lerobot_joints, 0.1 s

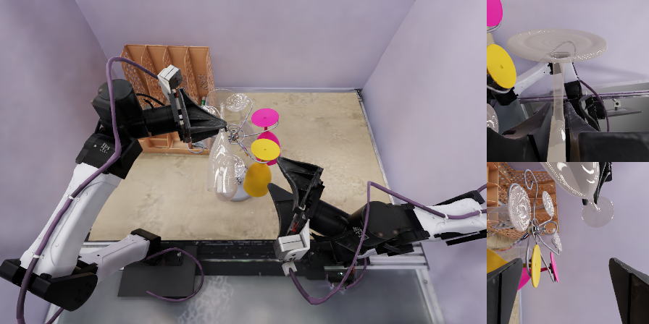R joints 99 40 54 -14 39 -79, 94 -59 415, 49 87 0, 17 -10 98, 88. L joints -21 62 74 -17 51 -76, 207 59 450, 30 -95 -6, -15 -11 98, 11. Camera -112 11 856, 48 -1 -87, -1 -100 0
{"right_j1.pos": 99.3, "right_j2.pos": 40.2, "right_j3.pos": 54.5, "right_j4.pos": -13.9, "right_j5.pos": 38.9, "right_j6.pos": -78.9, "right_grip.pos": 99, "left_j1.pos": -20.9, "left_j2.pos": 62.5, "left_j3.pos": 74.0, "left_j4.pos": -16.6, "left_j5.pos": 51.0, "left_j6.pos": -76.0, "left_grip.pos": 12}

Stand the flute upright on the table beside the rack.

{"right_j1.pos": 99.8, "right_j2.pos": 41.8, "right_j3.pos": 56.9, "right_j4.pos": -14.7, "right_j5.pos": 37.0, "right_j6.pos": -85.8, "right_grip.pos": 100, "left_j1.pos": -24.8, "left_j2.pos": 64.1, "left_j3.pos": 69.4, "left_j4.pos": -7.8, "left_j5.pos": 48.1, "left_j6.pos": -85.1, "left_grip.pos": 0}
